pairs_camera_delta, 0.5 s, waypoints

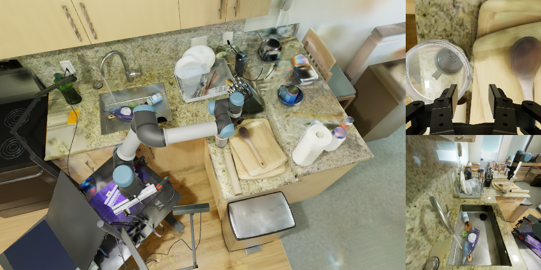R 181 -51 1631, -1 50 86, 97 -22 13, 35. Camera 1592, 0 -51 -86

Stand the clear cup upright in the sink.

position x=-10 y=+18 z=+39 rotation rx=-0.4 ry=+0.1 rz=+0.3 grip=+1
